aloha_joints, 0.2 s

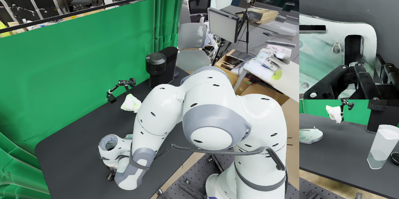R joints 23 30 17 -133 -12 163 26, 375 357 24, -3 7 -100, -38 92 8, 22. Camera 113 345 879, 52 -39 -76, -60 -80 0
[0.401, 0.522, 0.296, -2.317, -0.204, 2.845, 0.453, 0.26]

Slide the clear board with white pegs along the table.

[0.222, 0.394, 0.357, -2.486, -0.141, 2.882, 0.317, 0.00]
